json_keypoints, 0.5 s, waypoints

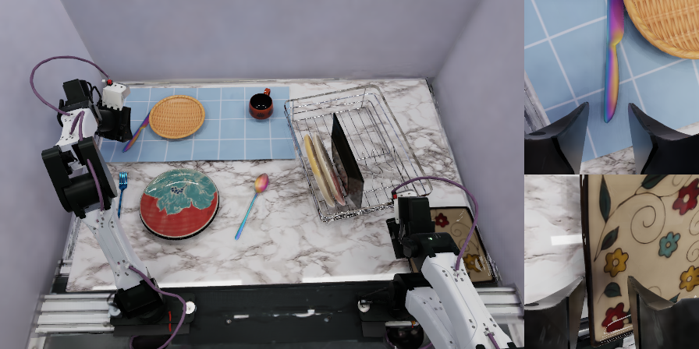R 149 -360 42, 47 -32 -83, 6 -92 39, 42. L 508 450 62, 60 -22 -77, -32 -95 2, 42. Camera -166 43 953, 50 -1 -86, -1 -100 1
{"right": {"points": [92.7, -321.9, 141.4, 146.9, -331.3, 30.3, 150.7, -388.5, 54.4]}, "left": {"points": [436.2, 475.7, 154.5, 497.8, 420.3, 62.3, 517.6, 479.1, 61.1]}}

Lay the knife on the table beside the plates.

{"right": {"points": [102.0, -308.7, 217.1, 145.9, -295.2, 102.5, 150.1, -351.9, 111.9]}, "left": {"points": [439.5, 473.5, 155.6, 500.9, 416.8, 63.9, 521.7, 476.4, 62.7]}}
